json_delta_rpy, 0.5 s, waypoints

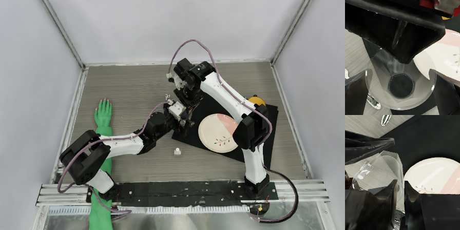R 318 -41 168, 13 23 -97, 63 -77 -9, 7. L 302 -25 139, 67 -72 -19, -74 -68 0, 87. Camera -160 14 945, 50 2 -86, -1 -100 -3

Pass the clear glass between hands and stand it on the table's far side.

{"right": {"position": {"x": 0.2, "y": 0.2, "z": 0.5}, "rotation": {"roll": 0.1, "pitch": 0.1, "yaw": 0.5}, "grip": 0.00}, "left": {"rotation": {"roll": 0.0, "pitch": 0.0, "yaw": -0.2}, "grip": 0.28}}
